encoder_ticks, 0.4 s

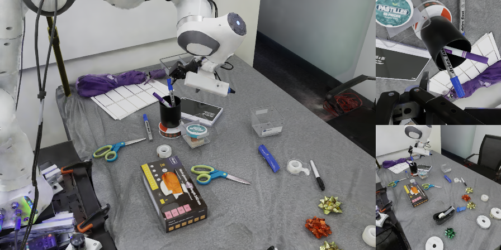R joints -6 19 5 -110 34 111 -86, 559 107 239, -19 55 -81, -86 31 41, 88. Camera 113 -830 882, 35 71 -61, 90 -45 -1
1974,2268,2101,797,2440,3315,1070,88

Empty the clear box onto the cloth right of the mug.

1914,2481,2090,991,2521,3234,789,88
